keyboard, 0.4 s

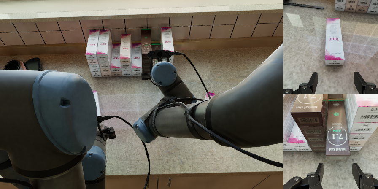R 45 774 655, 0 77 64, 100 -1 1, 56. L -200 799 411, -16 71 69, 97 0 23, 69. Camera 844, -3 81 59, 100 3 0

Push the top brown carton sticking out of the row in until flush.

R> x4
